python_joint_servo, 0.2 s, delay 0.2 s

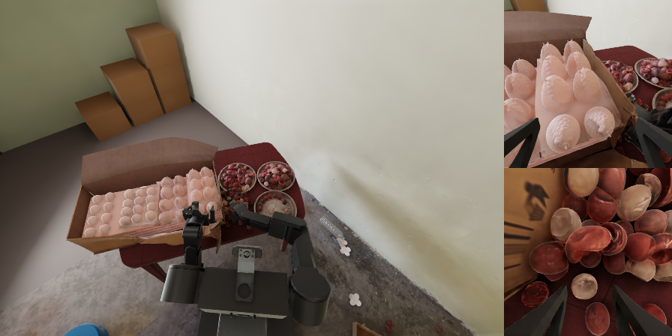R joints -55 3 84 -78 -57 -35 66, 451 106 42, 27 22 -94, 65 -76 1, 47. L joints 7 -8 7 142 9 3 -80, 364 247 284, 93 2 -36, 3 -100 1, 99. Camera -110 -20 1204, 63 4 -78, 7 -100 1
right.servo_j([-0.956, 0.049, 1.469, -1.369, -0.990, -0.607, 1.149])
right.gripper.move(0.047)
left.servo_j([0.115, -0.145, 0.120, 2.476, 0.165, 0.057, -1.393])
left.gripper.move(0.099)

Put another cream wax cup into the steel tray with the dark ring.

right.servo_j([-0.925, 0.039, 1.476, -1.324, -0.994, -0.578, 1.116])
right.gripper.move(0.048)
